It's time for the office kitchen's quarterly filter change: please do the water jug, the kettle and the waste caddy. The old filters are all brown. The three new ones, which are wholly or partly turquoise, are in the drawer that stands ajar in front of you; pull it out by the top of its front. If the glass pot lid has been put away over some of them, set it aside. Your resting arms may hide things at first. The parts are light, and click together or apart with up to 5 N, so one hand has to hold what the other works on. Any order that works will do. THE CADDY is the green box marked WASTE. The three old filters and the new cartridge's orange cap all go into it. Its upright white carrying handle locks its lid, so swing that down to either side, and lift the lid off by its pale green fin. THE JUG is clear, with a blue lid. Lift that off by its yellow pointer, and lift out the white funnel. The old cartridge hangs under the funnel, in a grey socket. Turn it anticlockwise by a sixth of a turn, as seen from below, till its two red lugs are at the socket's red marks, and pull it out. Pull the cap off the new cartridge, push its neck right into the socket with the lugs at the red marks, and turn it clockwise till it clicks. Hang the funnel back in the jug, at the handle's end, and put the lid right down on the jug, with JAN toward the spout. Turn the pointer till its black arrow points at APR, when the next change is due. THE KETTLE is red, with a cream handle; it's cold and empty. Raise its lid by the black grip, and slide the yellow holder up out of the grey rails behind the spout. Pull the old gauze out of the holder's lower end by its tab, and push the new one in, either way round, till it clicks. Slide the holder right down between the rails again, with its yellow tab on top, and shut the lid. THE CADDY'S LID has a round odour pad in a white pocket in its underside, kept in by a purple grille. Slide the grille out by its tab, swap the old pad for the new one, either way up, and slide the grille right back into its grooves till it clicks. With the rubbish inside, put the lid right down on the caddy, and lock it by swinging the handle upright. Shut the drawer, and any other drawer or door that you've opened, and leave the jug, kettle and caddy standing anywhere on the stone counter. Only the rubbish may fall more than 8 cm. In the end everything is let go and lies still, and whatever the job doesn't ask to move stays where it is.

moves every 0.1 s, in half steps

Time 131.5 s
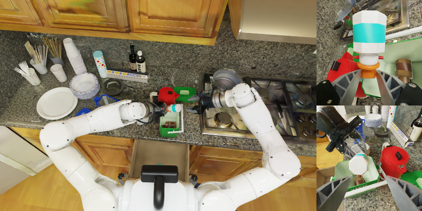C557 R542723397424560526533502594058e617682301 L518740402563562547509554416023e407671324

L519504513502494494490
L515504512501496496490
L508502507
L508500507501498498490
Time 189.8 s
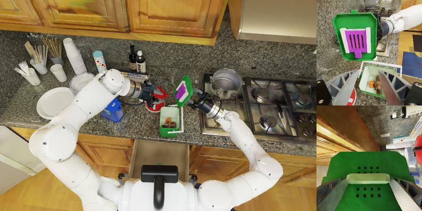C557 R539712411418468547464593500064e617712302 L511703394574563523519513403033e422641307

R488490468500496536490 L521510506
R489490471500496534490 L519510507
R492494482499496519490e494526498 L511504506
R491494484501498515490e494524498 L511504504
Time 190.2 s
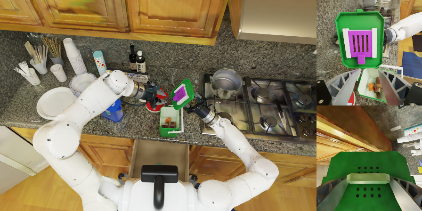C557 R537711407424454546447585498064e616717302 L514705395575563522518513402033e424642309

R498486482503498520490 L512506507
R493492485500496517490 L511504504
R494494487499498515490 L505500504
R497490486501500515490 L501496503
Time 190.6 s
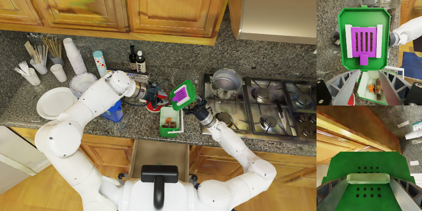C557 R537710404430445545438578498064e615720302 L515707395575563522517513402033e425642310

R494492487501498513490 L501496503
R493492489501498513490 L501496503
R496490488501498515490 L501496503
R496494488502498511490 L499496502
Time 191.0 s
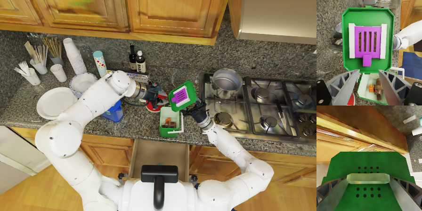C557 R536710401434439544431572497064e614723303 L515707395575563522518513402033e425642310

R498494495 L499496502
R500494500
R502492501
R500492500
R502494501
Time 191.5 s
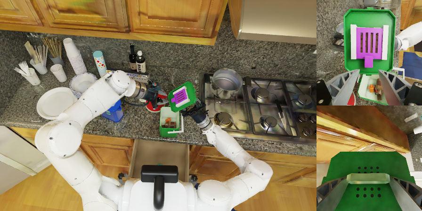C557 R535709401435438544430571497064e614724303 L515706395575563522518514403033e425642310

R500496500
R500496500
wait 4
L513512505500502500500
L523524508
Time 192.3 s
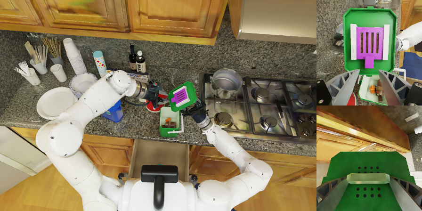C557 R535709401435437543430571498064e614724303 L517707396575563522517514403033e426642311

L518524504
L516518504
L518514504
L516516502
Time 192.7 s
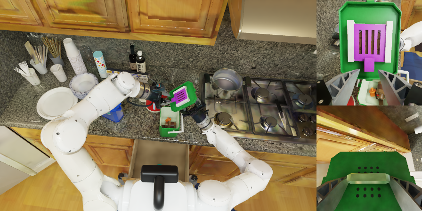C557 R535709401435437543430571498064e614724303 L520710397575563522517514402033e428643314

L510512502
L508510501
L509510503
L512510502
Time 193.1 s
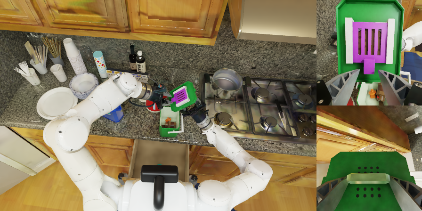C557 R535709401435437543430571498064e614724303 L522712398575563522517514402033e429643315

L512512502
L512510502
L506506500
hold
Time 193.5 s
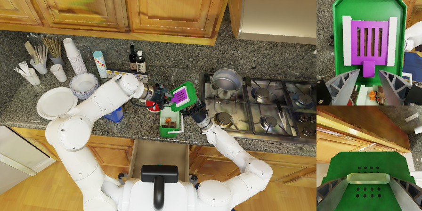C557 R535709401435437543430571498064e614724303 L524714398575563522517514402033e430644316

hold
hold
L500502500499502502467
L500502500499502502467
L500502500500500500481
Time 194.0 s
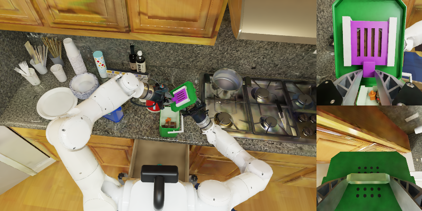C557 R535709401435437543430571498064e614724303 L524713398575563521516514402019e430644316

L500502500500500500482
L500502500500500500482
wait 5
L490510498
L479520499
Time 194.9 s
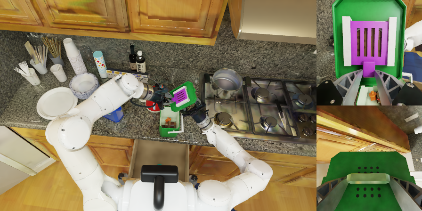C557 R535709401435438543430571498064e614724303 L523714398575562522516515402019e429644316

L465534498
L456546499
L458542499
L464536500
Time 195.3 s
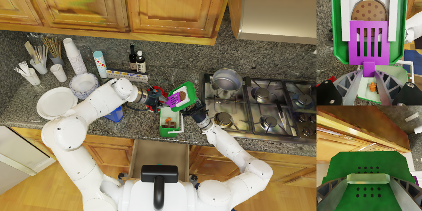C557 R535709401435437543430571498064e614724303 L516722398575563521516514402019e426646317

L470528500
L483514500
L485512501
L485512501
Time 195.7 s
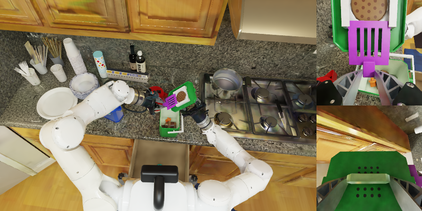C557 R535709401435437543430571498064e614724303 L512726398575563521516514402019e424647317

L483514500
L487510500
L489510502
L487510501
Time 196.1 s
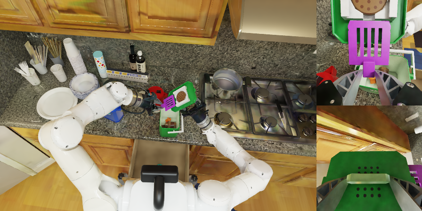C557 R535709401435437543430571498064e614724303 L510728398575563521516514402019e422648317

L487510501
L491506501
L496502500
hold
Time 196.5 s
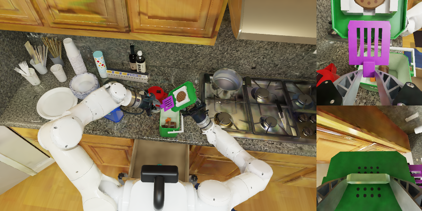C557 R535709401435437543430571498064e614724303 L508729398575563521516514402019e421648317

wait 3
L472486494
L447472487
L460476494
L456496497496498511490
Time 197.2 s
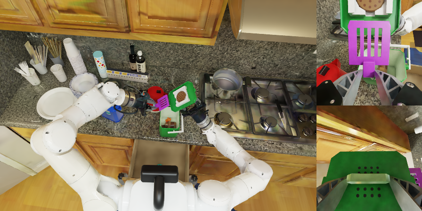C557 R535709401435437543430571498064e614724303 L500726396574564521516513402019e418648313

L441512493490500522490
L451506501496500518490
L466528507495498519490
L471556504490498526490
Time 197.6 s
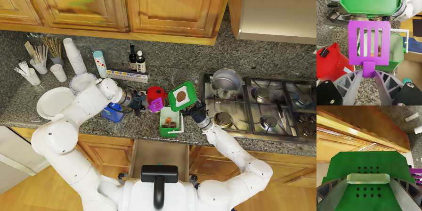C557 R535709401435437543430571498064e614724303 L491731396563575518515510402019e421646313

L477554504492500523490
L471554502492500521490
L463560501493498525490
L462564499493500525490
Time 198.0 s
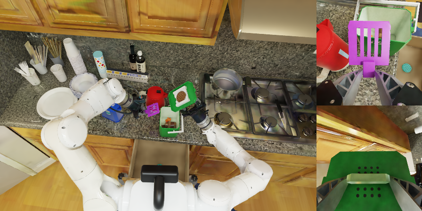C557 R535709401435437543430571498064e614724303 L485743396550586514514508401019e428646317

L461562501492500527490
L459566502489498530490
L472552500492498523490
L474552501491498524490
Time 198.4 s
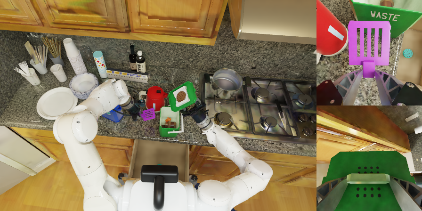C557 R535709401435437543430571498064e614724303 L477754396533594509514504401019e435647323

L469560503490498533490
L477570504490498533490
L487570501490498526490
L491552501494500517490
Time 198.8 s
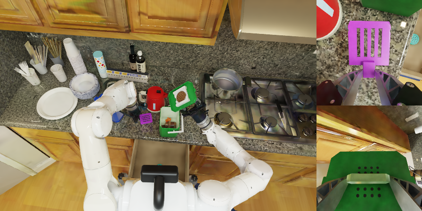C557 R535709401435437543430571498064e614724303 L473767397514599503515501401019e445651329

L496542500496500511490
L496536500497500508490
L499528497e501516513
L498524499499500504490
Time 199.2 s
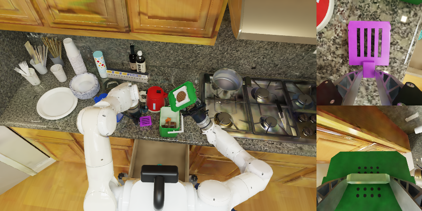C557 R535709401435437543430571498064e614724303 L472773397509600502515500401019e448655333

L504522501
L504520500
L503512499
L502510501
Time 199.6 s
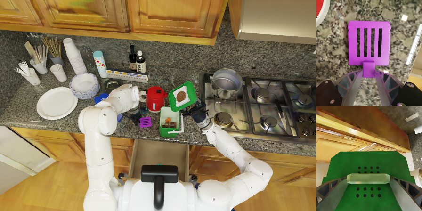C557 R535709401435437543430571498064e614724303 L472776397508600501515500401019e448656334

L504514501
L504516500
L504516500
L504512500
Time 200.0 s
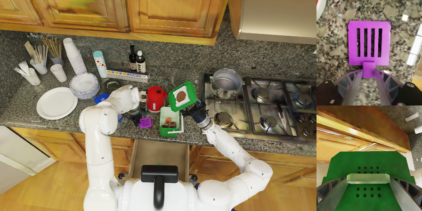C557 R535709401435437543430571498064e614724303 L472779397508600502515500401019e448658335

L504506500
L504502500
L504502500
L504502500
L503502499
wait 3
R512506502499504497490 L503502499500500500540
R526512505497508497490 L503502499500500500540
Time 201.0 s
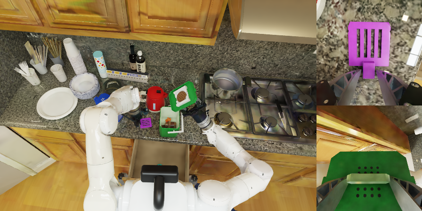C557 R537709402436438545430572499064e614723302 L472780397508600502515500401037e448658335

R532514505498510495490 L497472497500500500540
R528516504498510495490 L492444499500500500525
R522514504500508496490 L496424505507506498511
R514512503 L501422509513512499500
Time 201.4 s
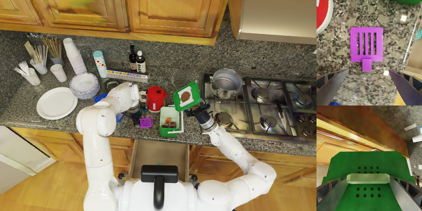C557 R542712403437440549432574502064e616722300 L472770396509600503512502401071e447653331

R509510503499504497490 L503434503511512498500
R513512505500504496490 L516436502514518497500
R514514503500504496490 L527432501518524496500
R509512503 L520450503514516497500
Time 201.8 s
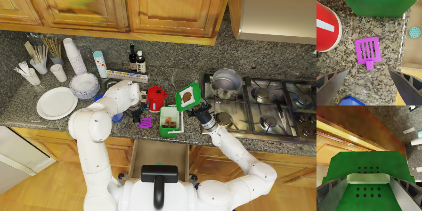C557 R544714403437442551434575504064e616722299 L476758396513599511498511401071e446645323

R511512504500504496490 L525454503516516497500
R515514506500506496490 L534450500521524495500
R512510502 L545438499524530494500
R504506500 L542440501523528496500
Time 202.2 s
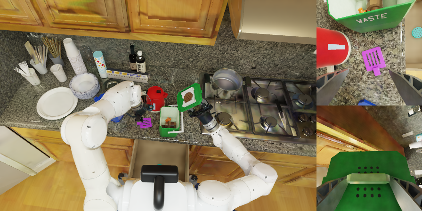C557 R546715404437443553435576505064e616722299 L484749396519596522482525405071e444640316

L543442499521528495500
L543444499522530493500
L540444500524528494500
L541446498523528496500
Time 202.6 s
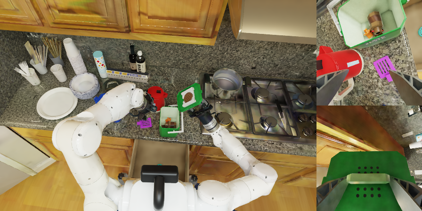C557 R546715404437443553436576506064e616722299 L493738396529591531463540416071e441636308

L541446498523530496500
L539446499524528494500
L539446499524528494500
L540446500523528496500
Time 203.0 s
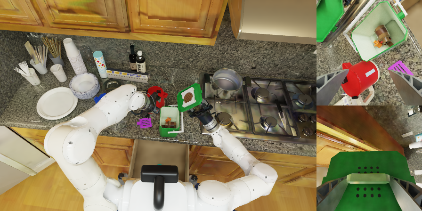C557 R547715404437443553436576505064e616722298 L502728395539584538449554434071e438634303

L540446500521528495500
L541446498522530493500e475500487
L540446500524528494500
L543446499524528494500
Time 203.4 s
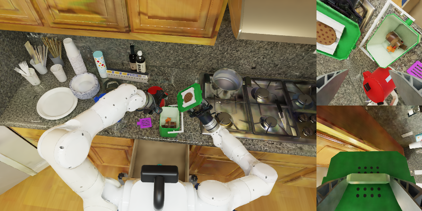C557 R547715404437443553436576505064e616722298 L511718395551576541439565455071e435634300

L544444497521528495500
L543444499521528495500
L545444504524528494500
L547448505524528494500
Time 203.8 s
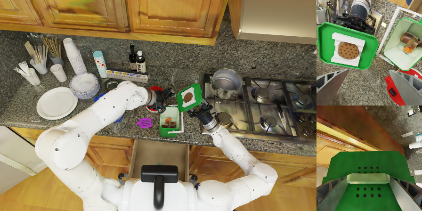C557 R547715404437443553436576505064e616722298 L520708394563567539434573480071e433634300

L543464505519524494500
L540474506517520495500
L535486509512518496500
L535492509511516498500
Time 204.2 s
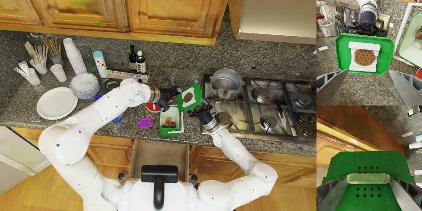C557 R547715404437443553436576505064e616722298 L529703395570561536435576498071e433636304

L521498508507508498500
L517502506504504500500
L516502510504504500500
L512502507
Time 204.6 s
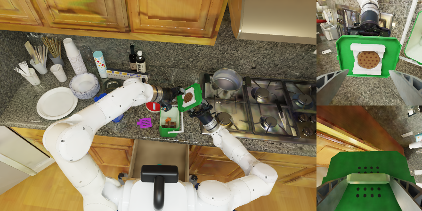C557 R547715404437443553436576505064e616722298 L532704396572560535435576503071e435636307

L508504507
L510504508
L510504508503502499500
L510504508
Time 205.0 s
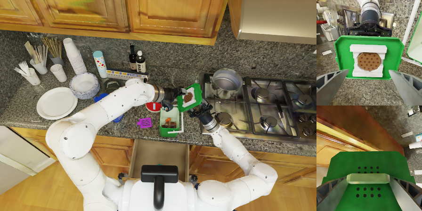C557 R547715404437443553436576505064e616722298 L534706397573559535436577504071e436637309

L510504508
L512504509
L507500505
L503498503
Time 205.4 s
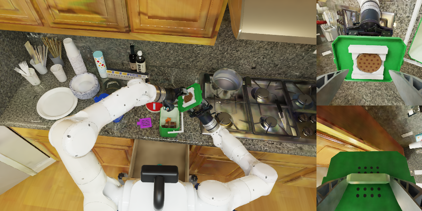C557 R547715404437443553436576505064e616722298 L536707398573559535436577505071e438638310

L500496504
L499496504
L499496504
L499496502
L499496502
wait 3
L512510509501502503500
L522520515
L521520508500502504500
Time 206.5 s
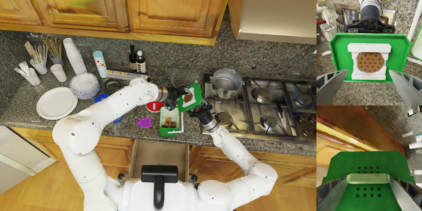C557 R547715404437443553436576505064e616722298 L538708400572559535435576506071e440638312

L517520506
L519516507
L517518506
L512510502
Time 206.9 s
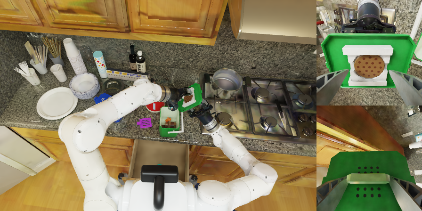C557 R547715404437443553436576505064e616722298 L541711401572560535434575506071e443639315

L509508503
L511510504
L511512504
L512512502
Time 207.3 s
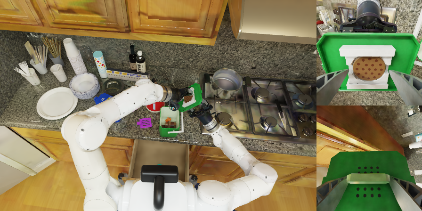C557 R547715404437443553436576505064e616722298 L543713402572560535434575506071e444640316

L512510502
L508506501
L504502501
hold
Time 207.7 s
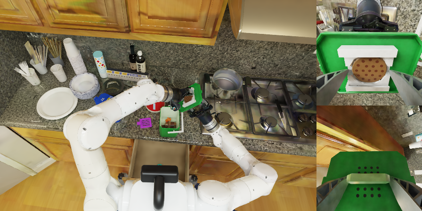C557 R547715404437443553436576505064e616722298 L544713403572560535434575506071e445640317

hold
L503502497
L503502497
hold
hold
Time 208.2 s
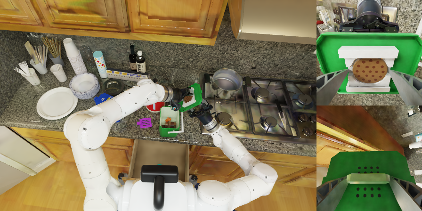C557 R547715404437443553436576505064e616722298 L544713403572560535434575506071e445640317

L500502500500500500460
L500502500500500500460
L500500500500500500460
L500500500500500500460
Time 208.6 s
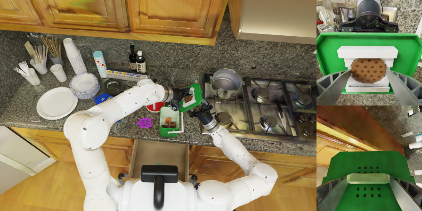C557 R547716404437443553436576506064e616722298 L544714403572560535434575506059e445640317

L500500500500500500460
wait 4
L492494499
L486488497
L474476497
L465470496
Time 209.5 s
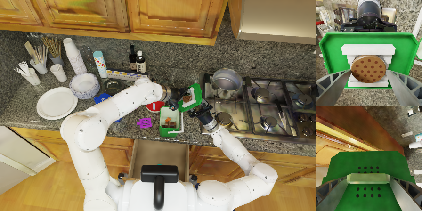C557 R546716404437443553436576505064e616722298 L541711402572560534434575506059e443639315

L450466492504504508490
L438466490507508515490
R512490474505496504490 L447480493511512521490
R523480449510492508490 L462500494512514526490
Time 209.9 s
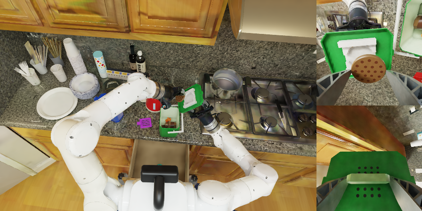C557 R548714401437441550434575506064e617721297 L531707399567567532426566515059e440637310

R537476463507500509490 L474522490511516528490
R544476484503508510490 L478528490512518530490
R547478489498512506490 L483532487512518530490
R547484489495514502490 L487530489513518528490
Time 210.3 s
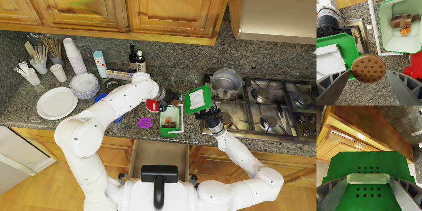C557 R557710397443437553431572511064e620717291 L527714397555578530417547530059e443636309

R538492473491508495490 L488532487512520530490
R528502459487502489490 L488532487512520530490
R524504453488500487490 L488532487512518530490
R518504456487498489490 L486534486511518529490
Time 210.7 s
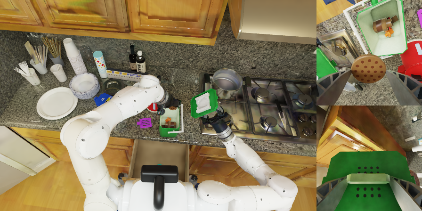C557 R564709389440446559437577507064e624707281 L523721394541586531414525545059e448635309

R516506457487498489490 L488538485509518527490
R515506459490498488490 L490540488510516525490
R512506462489498490490 L491544488509514522490
R509506463491498490490 L491546490508512520490
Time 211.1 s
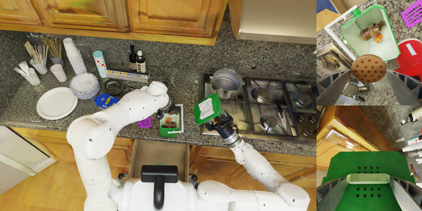C557 R567710381436456562443583500064e625698272 L521729392529590533417506555059e452635309

R508504467492498493490 L494544493504508512490
R507504470492496493490 L498542495502504507490
R506506472492496493490 L499538497502504505490
R508506473493498491490 L496540499502504505490
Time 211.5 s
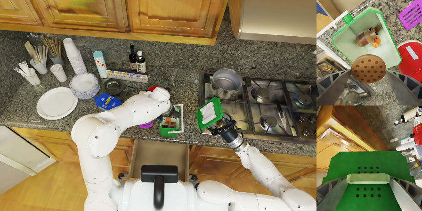C557 R569711376432463563448585495064e624692266 L521737392526590535419501559059e455636310

R506506472493498491490 L496534499
R507504475494498493490 L496528499
R504502484 L496516500
R500502494e497482503 L496516500
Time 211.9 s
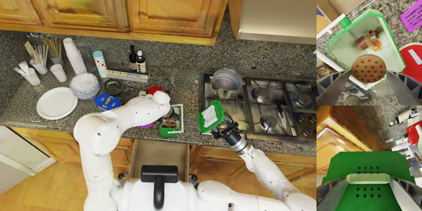C557 R570712372430467564452587492064e623688262 L521742391525590534419500559059e455637312

R497502497e499486508 L497516501
L496518500
L497516501
L497516501
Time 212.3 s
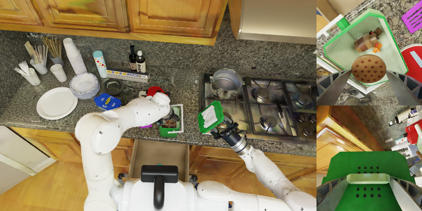C557 R570712372430468564452587491064e623686263 L521745391525590535419500559059e456638313

L496516500
L495512502
L495506502
hold
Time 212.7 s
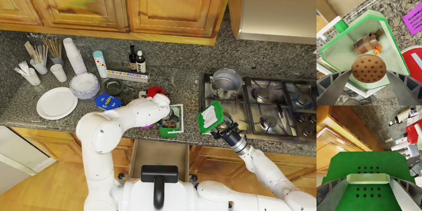C557 R570712372430468564452587491064e623686263 L521747391525590534419500559059e456638314

hold
hold
L497500501500500500516
L499500502500500500516
L500500500500500500513
